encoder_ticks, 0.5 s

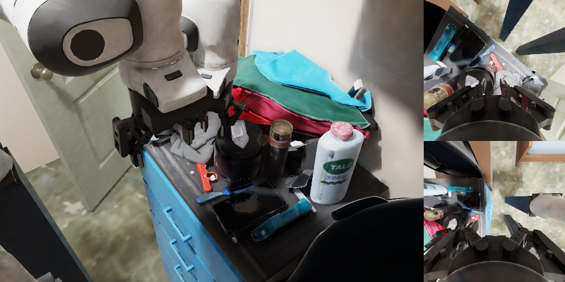R joints 1 -41 0 -153 0 112 46, 326 -226 306, -1 -1 -100, -100 0 1, 85. L joints 2 24 -38 -111 19 129 51, 511 -109 164, 0 0 -100, -61 79 1, 35. Camera 172 -588 744, 39 56 -73, 82 -57 0
2056,1582,2049,302,2044,3318,2572,85,2066,2326,1612,786,2269,3511,2629,35

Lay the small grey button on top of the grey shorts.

2056,1582,2049,302,2044,3318,2572,85,2114,2297,1579,636,2294,3627,2823,21
